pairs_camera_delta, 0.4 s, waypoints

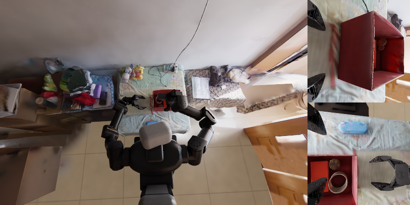R 89 24 1186, -32 32 89, -5 -95 32, 92. L -79 6 1364, 80 9 59, 12 94 -31, 92. Camera 1349, -2 -32 -95

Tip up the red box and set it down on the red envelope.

done
